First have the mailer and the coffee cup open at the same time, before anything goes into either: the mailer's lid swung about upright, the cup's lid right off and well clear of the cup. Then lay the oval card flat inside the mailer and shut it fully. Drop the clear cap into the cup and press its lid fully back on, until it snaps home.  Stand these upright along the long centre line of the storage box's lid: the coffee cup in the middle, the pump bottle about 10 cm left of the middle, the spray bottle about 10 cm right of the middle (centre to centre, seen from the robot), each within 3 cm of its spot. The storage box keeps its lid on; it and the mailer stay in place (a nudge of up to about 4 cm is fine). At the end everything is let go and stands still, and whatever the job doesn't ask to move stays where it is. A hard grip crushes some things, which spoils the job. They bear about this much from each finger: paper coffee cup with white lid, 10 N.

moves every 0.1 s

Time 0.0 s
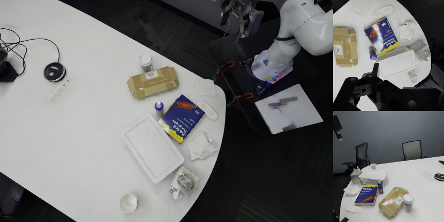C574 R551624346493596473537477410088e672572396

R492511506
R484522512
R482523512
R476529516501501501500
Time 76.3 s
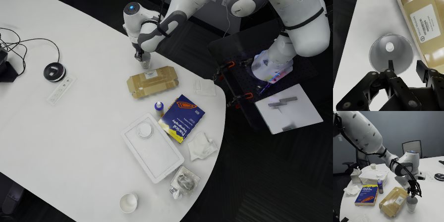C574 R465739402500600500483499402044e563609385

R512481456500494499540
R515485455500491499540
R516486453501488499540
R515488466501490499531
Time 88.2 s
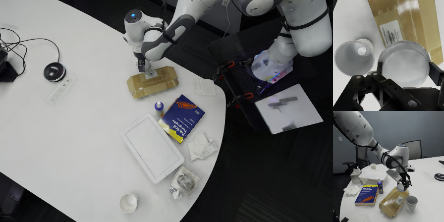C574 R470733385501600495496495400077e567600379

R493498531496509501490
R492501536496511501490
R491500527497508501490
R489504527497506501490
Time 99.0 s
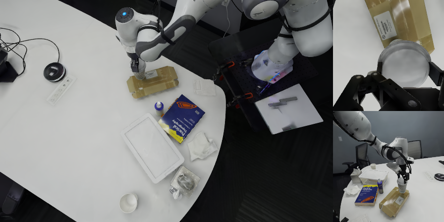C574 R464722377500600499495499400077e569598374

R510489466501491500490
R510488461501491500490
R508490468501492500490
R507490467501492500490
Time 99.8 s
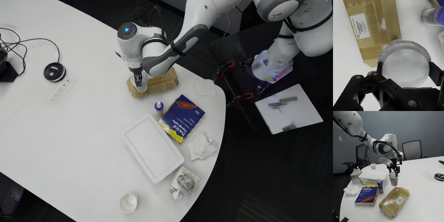C574 R468716354500600499510499400077e573593367

R508490466501494499490
R509489461501493499490
R506491468501495500490
R506490467501495500490
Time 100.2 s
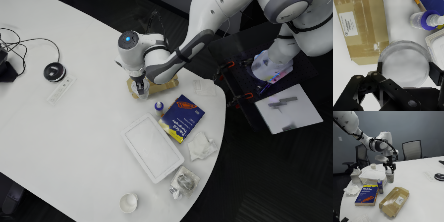C574 R470713343500600499517499401077e575591363

R507490465501495500490
R508489461501494500490
R506491468501495500490
R505490466501495499490
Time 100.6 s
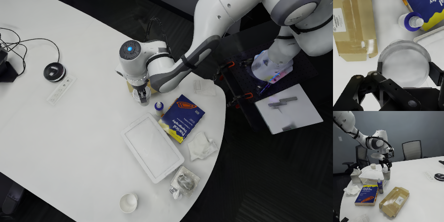C574 R473710332500600499523499403077e577590360

R505490465501494499490
R504490460501493500490
R501492467501494500490
R501492464501494500490
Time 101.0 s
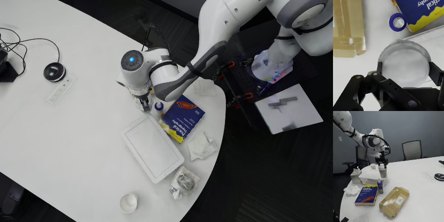C574 R476707321500600499531499405077e578589357

R501493462501494500490
R501492457501493500490
R499495465501494500490
R499497463501495500490
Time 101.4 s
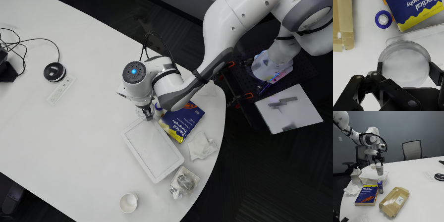C574 R478704309500600499538499407077e579589354

R498499461501496500490
R499501455501496500490
R496503462501497500490
R496507459501496500490
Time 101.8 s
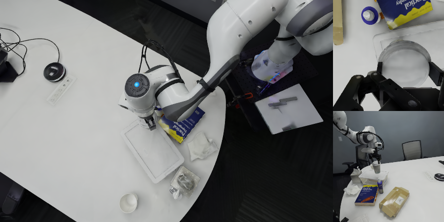C574 R481701298500600499542499409077e580590350

R496510458501495500490
R496511453501495500490
R495511460501496500490
R495515460501495500490
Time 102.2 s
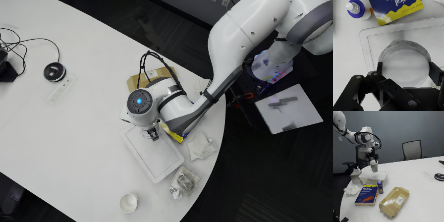C574 R483702287500600499547500412077e579593346

R494519463501494500490
R494520465501494500490
R494520468501495500490
R492517476501496500490
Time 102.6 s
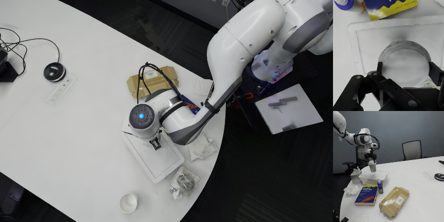C574 R484705278500600500552500415077e578597342

R491518482500497500490
R491519487
R492519489
R492519489500497500490
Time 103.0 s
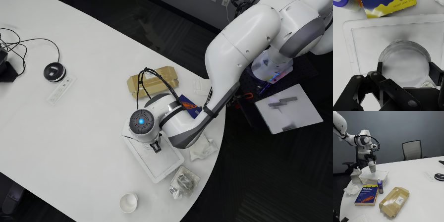C574 R484708276501600500553500415077e577600341

R492518488
R492518487500497501490
R491518487500497501490
R491517488500497501490
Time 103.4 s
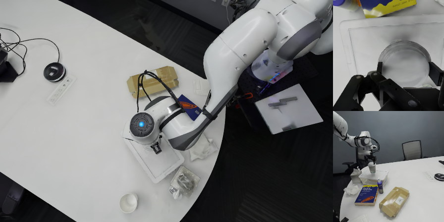C574 R485711275501600500554500416077e576602340

R491515489500497501490
R490512490
R490510491
R491509492
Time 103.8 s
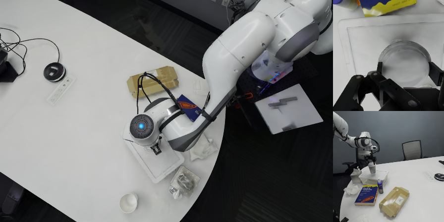C574 R484712275501600501554500416077e575603339

R492509492
R492509492
R492508493
R493505495
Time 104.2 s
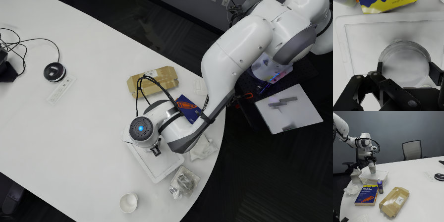C574 R483714273501600500555500417077e575605338

R494502498
R497499500
R499497501
R501497501
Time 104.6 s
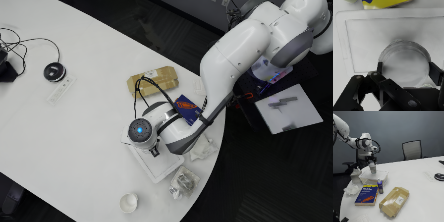C574 R482715272500600501556501417077e574607337

R503498501
R504499501
R504499501
R504499501
R504499501
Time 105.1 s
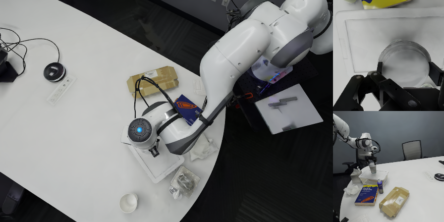C574 R482715272500600500556500417077e574607337

R503499501
R503499501
R502499501
R502499502
R502499502
R502502502
R502504501
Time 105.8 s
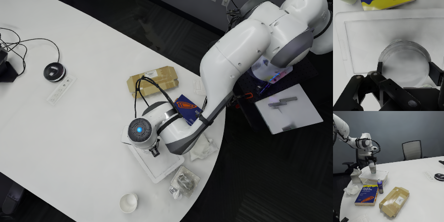C574 R482715273501600501556500417077e574607337

R501504501
R500506500
R500508500
R499507499
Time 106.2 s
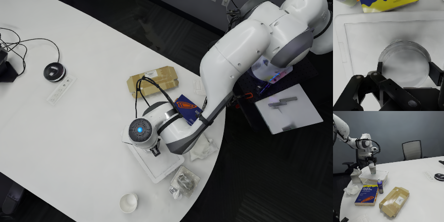C574 R483716273501600501556500417077e574607337

R498506498
R497504497
R496504497499500502514
R496504497498500502511
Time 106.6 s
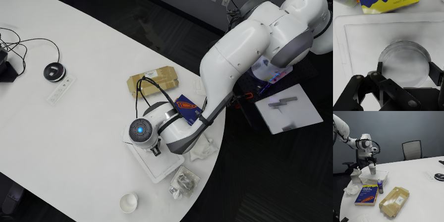C574 R483717274502600501556500417077e574607337

R496503497498500502511
R496503497499500501509
R497502498
R498502499
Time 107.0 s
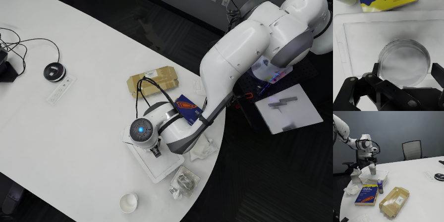C574 R483717273501600501556500417088e574607337

R498502499
R498502499
R498502499
R498501499
R498500499
R498500499
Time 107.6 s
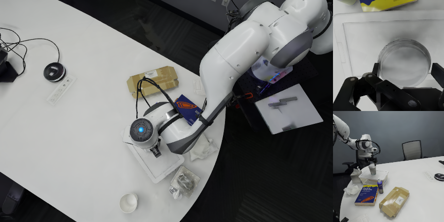C574 R483718273501600501556500417088e574607337

R498499499
hold
hold
hold
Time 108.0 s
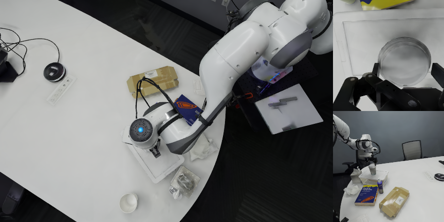C574 R482718273500600500556500417088e574608337

hold
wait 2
R502484498499499500500
R504469496499497501500
R510460486498495501467
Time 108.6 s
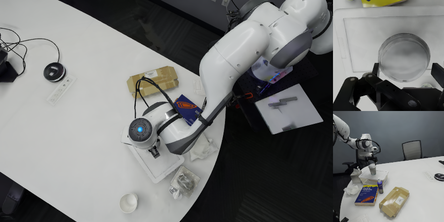C574 R481715272499600499557500418086e574607337

R519455478498493501467
R528465469499493501470
R534477464500493500480
R533489470500494500489
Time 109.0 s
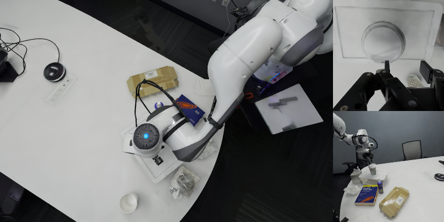C574 R485706261496600495563499422055e578604335

R532499471500494500500
R529505471500494501500
R528509468499494502500
R521508475499495502500
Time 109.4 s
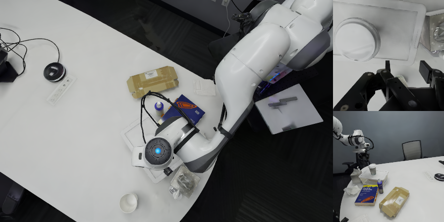C574 R493706251497600494568498426054e580604332

R519512473499494503500
R519515471499494504500
R520517466498492504500
R516514472499494504500
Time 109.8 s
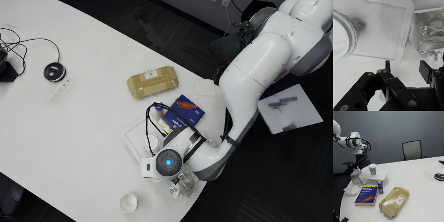C574 R499711242496600492572497430054e581606328

R515515471499493504500
R514515468499493505500
R516517463498492505500
R512514470498493504500
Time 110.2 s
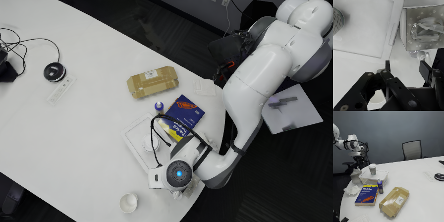C574 R505715233495599490576498435054e583609325

R513516468498492505500
R511515469498492505500
R511515469498492505500
R510514470498493504500
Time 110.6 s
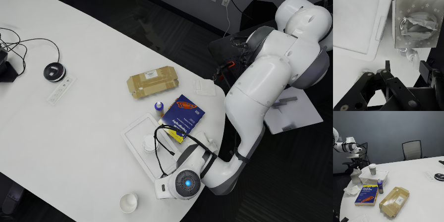C574 R509720224493599487581498441054e583614321

R506510477498495504500
R503509481499496503500
R502508485499498503500
R502508486499498503500
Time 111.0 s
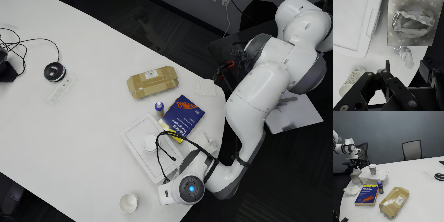C574 R511723220493599486582498443054e584617319

R502507487
R502507487
R502506488
R502506488
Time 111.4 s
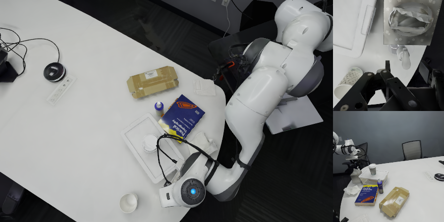C574 R512725217492599485583498444054e584620317

R502506488
R501504491
R500502493
R499500495
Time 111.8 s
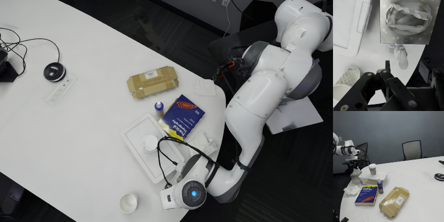C574 R513727215492599485583498445054e584622316

R499499497
R499499497
R500500498
R501500497
